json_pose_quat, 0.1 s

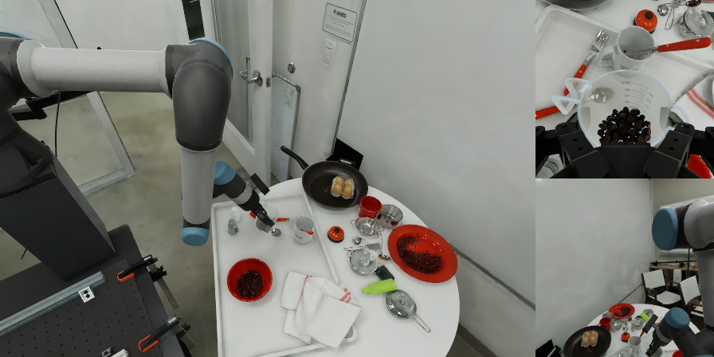R 544 -189 189, 43 -25 -87, -18 -97 19, 75. Camera 175 -684 1019, 42 56 -71, 80 -60 0
{"arm": {"position": [0.544, -0.189, 0.189], "rotation": [0.113, 0.964, -0.065, 0.231], "gripper": 0.075}}

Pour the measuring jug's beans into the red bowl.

{"arm": {"position": [0.532, -0.236, 0.173], "rotation": [0.124, 0.977, 0.006, 0.173], "gripper": 0.035}}
